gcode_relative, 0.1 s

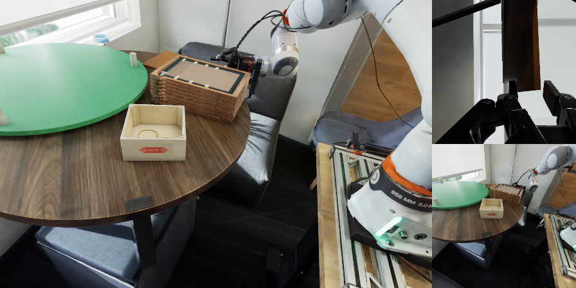R 610 -409 4, 88 48 0, 0 0 100, 36. Camera 295 485 391, 21 -74 -65, -93 -36 12

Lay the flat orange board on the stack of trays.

G91 G1 X0.0 Y0.0 Z0.0 A0.0 B0.0 C0.0 S36.2
